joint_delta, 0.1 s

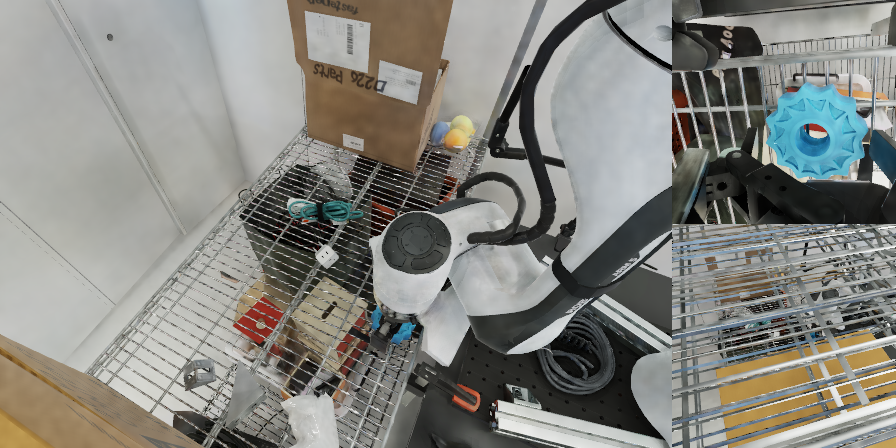R joints 12 26 -3 -142 -39 163 53, 430 64 43, -2 -21 -98, 7 98 -21, 88. Camera 395 362 679, 31 -54 -78, -87 -49 0

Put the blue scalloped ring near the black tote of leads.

R506543483522485526511501
